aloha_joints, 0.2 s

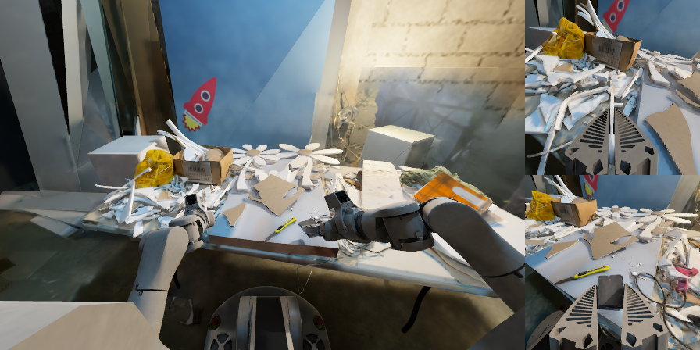R joints -91 -45 0 -139 81 -68 -38, 242 -159 106, 66 27 -70, 37 -93 0, 59. L joints 91 1 -1 -121 -25 55 29, 359 271 51, 81 16 -57, 27 -96 11, 8. Base. Camera -236 26 601, 86 0 -51, 0 -100 0
[1.594, 0.017, -0.021, -2.111, -0.438, 0.952, 0.501, 0.07, -1.592, -0.781, -0.003, -2.429, 1.407, -1.190, -0.662, 0.49, 0.000, 0.000, 0.000]

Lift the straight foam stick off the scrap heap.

[1.566, -0.007, -0.058, -2.180, -0.482, 1.046, 0.518, 0.05, -1.592, -0.817, -0.082, -2.389, 1.333, -1.105, -0.609, 0.40, 0.000, 0.000, 0.000]
